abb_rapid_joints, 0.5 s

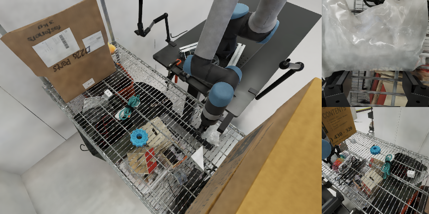R joints -171 -57 119 -152 -90 -83, 489 217 20, 1 0 -100, 100 5 1, 60. Camera 887 294 781, -40 -35 -85, -66 75 0
MoveAbsJ [-170.6,-57.4,118.9,-151.7,-89.9,-83.3], vmax, fine, tool0;
g_MoveTo 59.7;

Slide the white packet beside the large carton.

MoveAbsJ [-169.7,-57.0,118.2,-151.2,-89.8,-82.4], vmax, fine, tool0;
g_MoveTo 59.8;
